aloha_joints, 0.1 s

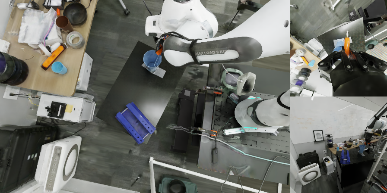R joints -2 10 -19 -131 11 143 -83, 503 -182 175, 5 5 -100, -79 61 -1, 19. Camera 513 133 906, 3 -12 -99, -98 -21 0
[-0.039, 0.177, -0.326, -2.293, 0.200, 2.490, -1.441, 0.22]

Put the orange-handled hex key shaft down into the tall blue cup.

[-0.046, 0.210, -0.320, -2.280, 0.218, 2.518, -1.465, 0.00]
